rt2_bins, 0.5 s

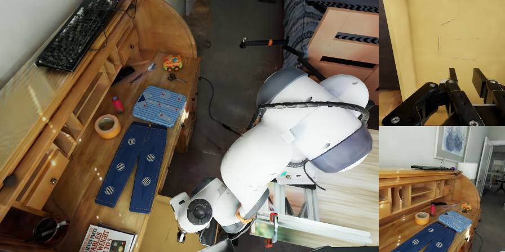R 371 332 145, 17 -1 -98, 4 100 0, 29. Camera 315 458 1109, 11 -52 -85, -98 -20 0

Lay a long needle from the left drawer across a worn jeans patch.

0 135 120 100 128 152 129 172
